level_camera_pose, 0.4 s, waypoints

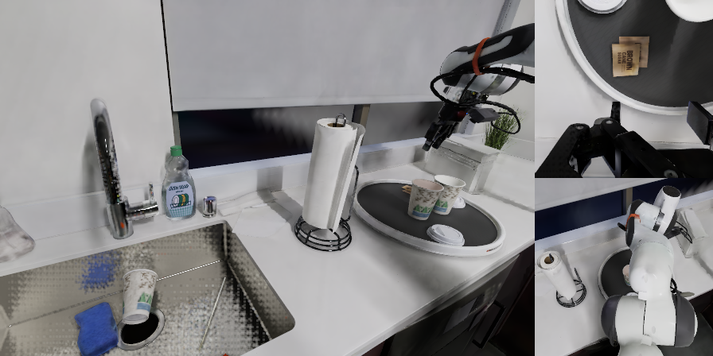R 590 243 883, -15 97 20, -84 -1 -55, 62. Camera 450, 2 40 92, 100 -5 0
R648561471485597520416499445062

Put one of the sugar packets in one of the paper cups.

R650604475486597519418500443062
